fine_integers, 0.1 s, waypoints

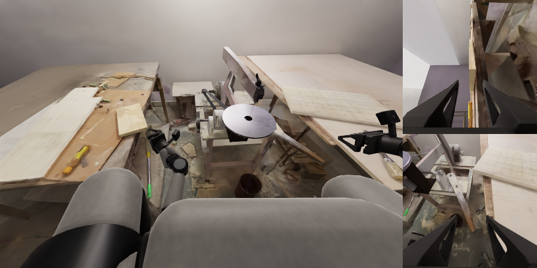R 412 -532 -3, 82 16 -55, 19 -98 0, 59. L 510 304 -83, 74 67 -1, -1 0 -100, 48. Base. Camera 65 60 377, 69 -1 -72, -1 -100 0
41155,-53158,-336,-26770,-2588,-14394,5900,50963,30437,-8291,-14740,6618,-6519,4831,0,0,0

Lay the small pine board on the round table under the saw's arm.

41161,-53149,-336,-26880,-2708,-14323,6006,50915,30489,-8384,-14746,6786,-6553,4937,6,0,0
